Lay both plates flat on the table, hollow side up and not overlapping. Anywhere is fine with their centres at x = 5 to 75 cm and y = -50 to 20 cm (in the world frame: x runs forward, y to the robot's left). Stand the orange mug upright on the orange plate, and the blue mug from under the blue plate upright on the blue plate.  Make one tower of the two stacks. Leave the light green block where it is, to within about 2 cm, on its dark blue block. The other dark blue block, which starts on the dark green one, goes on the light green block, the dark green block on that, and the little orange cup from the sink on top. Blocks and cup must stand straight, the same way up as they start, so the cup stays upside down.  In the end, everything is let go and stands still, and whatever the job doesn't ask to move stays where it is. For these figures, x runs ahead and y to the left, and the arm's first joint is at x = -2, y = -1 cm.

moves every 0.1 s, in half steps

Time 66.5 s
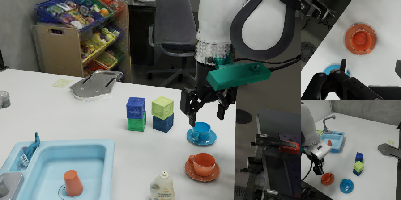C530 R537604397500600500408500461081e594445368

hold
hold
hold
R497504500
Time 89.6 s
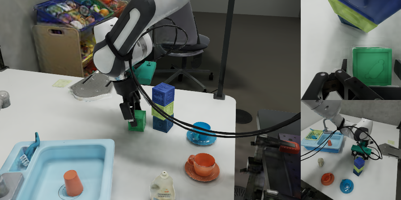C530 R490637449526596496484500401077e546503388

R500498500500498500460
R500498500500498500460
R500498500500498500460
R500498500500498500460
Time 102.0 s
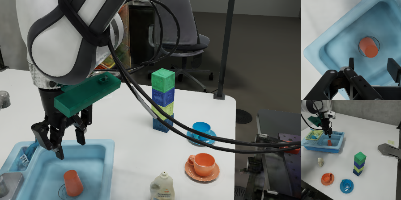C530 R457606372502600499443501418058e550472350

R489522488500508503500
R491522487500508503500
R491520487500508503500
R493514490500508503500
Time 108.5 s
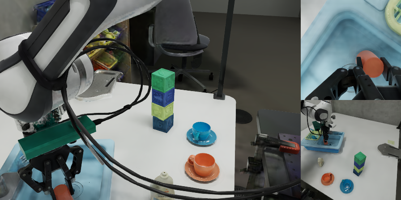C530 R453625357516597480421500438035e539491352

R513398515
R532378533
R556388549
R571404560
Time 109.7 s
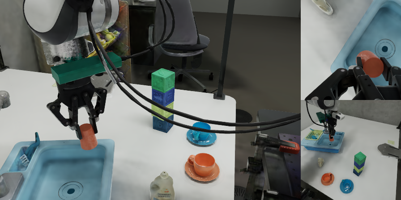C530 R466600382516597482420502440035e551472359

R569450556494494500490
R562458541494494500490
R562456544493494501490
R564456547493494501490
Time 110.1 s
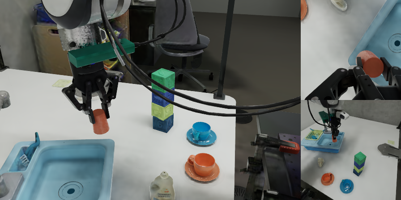C530 R472596392516597482420502440035e554468361

R569454556494494500490
R560460543494494500490
R560460543494494500490
R562460544493494501490
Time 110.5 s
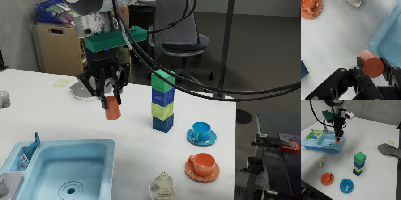C530 R478592402516597482420502441035e558465364

R567458553493494501490
R558462540493494501490
R559460544493494501490
R560460545494492500490
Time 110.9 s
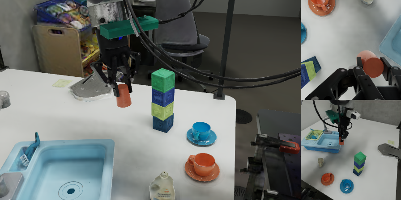C530 R485589412516597482420502441035e561463367

R564460553494492500490
R553466538493494501490
R555466542493494501490
R557466545494494503490
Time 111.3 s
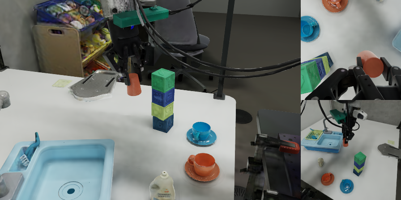C530 R491585421517597482420502440035e563462370

R561464555494494503490
R552468539494494503490
R553468541493494501490
R554468545493494501490
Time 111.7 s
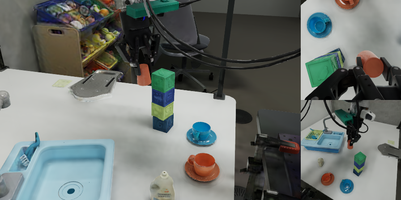C530 R498583431517597481420502441035e566461373

R557468554494494503490
R546470545494494503490
R544472546494492503490
R540476544494492503490
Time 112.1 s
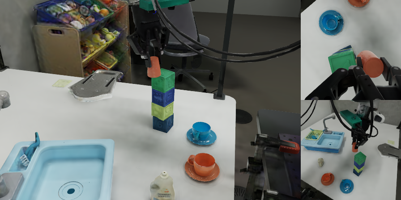C530 R505580440516597481420502441035e568460375

R536478543496492501490
R533480540496494501490
R528484534496494501490
R517486519494494503490
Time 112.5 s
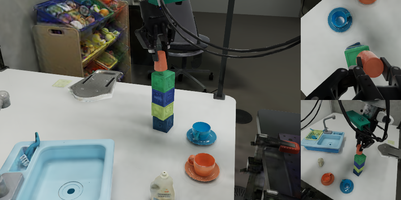C530 R510579447516597481420502441035e569460377

R512498511494492500490
R508506506494492500490
R507512505494494500490
R507516507496494501490
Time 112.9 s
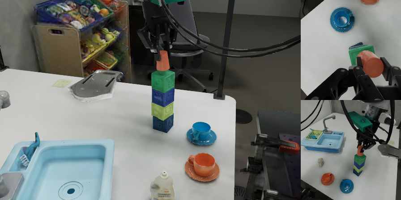C530 R511580448517597481420502440035e569460378

R505516509496494501490
R504516510497494503490
R501514510497494503490
R498510510496494504490
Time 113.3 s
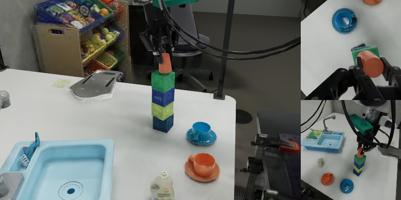C530 R513582449518596480420503440035e568461379

R494506508497494506490
R493504507497494506490
R493502504497494506490
R491502502497494506490
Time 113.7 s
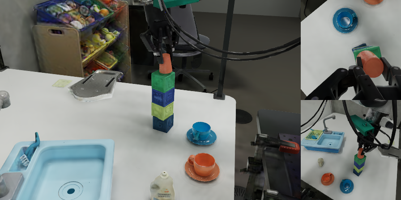C530 R513582449518596480420503440035e568462380

R491502502497494506490
R491502502498496504490
R492502500
R492502497
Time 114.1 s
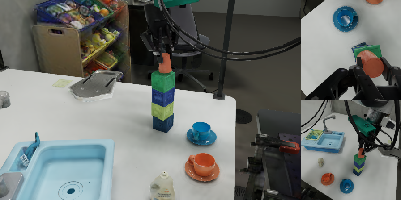C530 R513582450517596480422501438035e568462380

R494502497
R497502497
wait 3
R500502500
R497506500
R497506500
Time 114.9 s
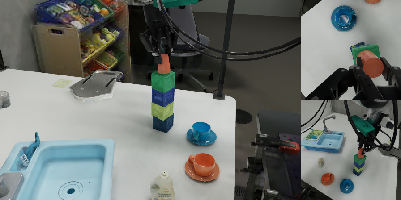C530 R512583450516597480422500438035e568462380

R500504500
R500502500500500500524
R500500500500500500524
R500500500500500500524
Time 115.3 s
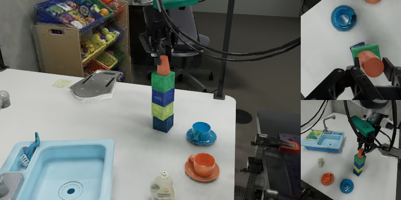C530 R512583450517597480422500438047e568462380

R500500500500500500516
R500500500500500500507
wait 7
R500472500
R500444500
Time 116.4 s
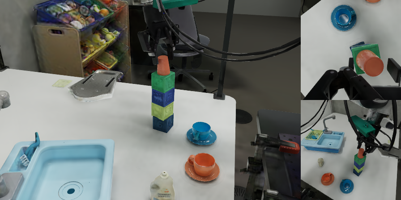C530 R511583450516597480422500438059e568462380

R525412491
R553386481
R565402479
R564430475
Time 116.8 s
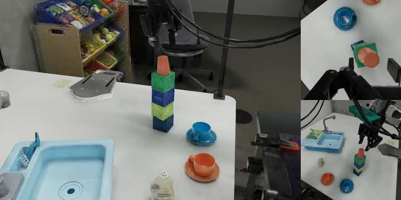C530 R513571451514597480421499438059e573458378

R558462472
R552484471497500494500
R549492474499500493500
R545492478499498493500
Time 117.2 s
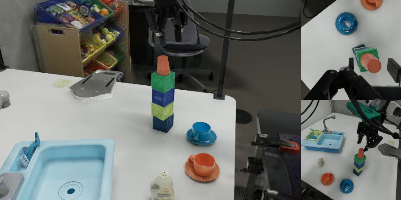C530 R517568449514597479421498439059e576455377

R539488481
R532486482
R529486484
R528488486
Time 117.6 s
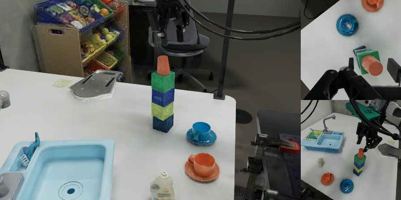C530 R518568449515597479421499439059e577454376

R528488486
R522490486
R515490487
R508494490
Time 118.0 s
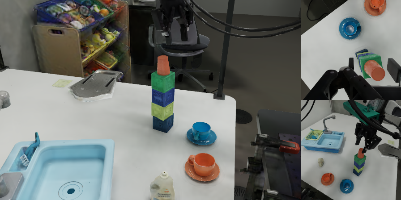C530 R521567447516596479422500438059e579453375

R503498497
hold
R498502504
R497502503
R497502503
R497502503
R497502503
R497502503
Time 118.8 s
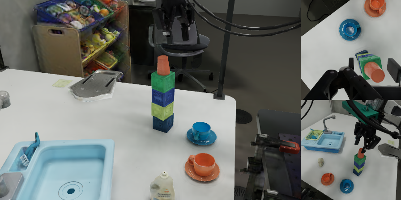C530 R522566447517596479422500438059e579452375

R497502503
R497502503
R497502503
R497502503
R498502504
R498502504
R498502504
R497502506
R497500503
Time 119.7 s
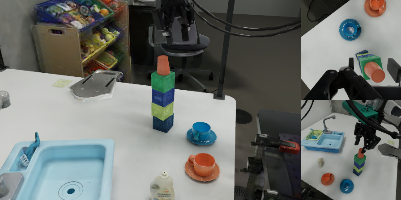C530 R522567447517596479422500438059e579453375

hold
hold
hold
hold
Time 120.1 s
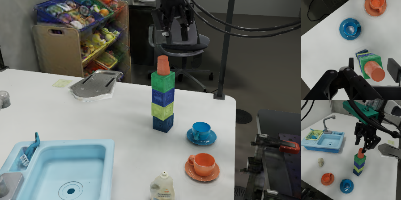C530 R521567447517596480422501438059e579453375

hold
hold
hold
hold
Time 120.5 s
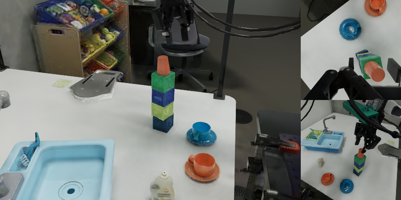C530 R522567447517596480422501438059e579453375

hold
hold
hold
hold
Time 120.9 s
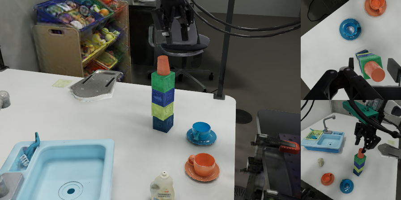C530 R522567447517596479422501438059e579453375

done
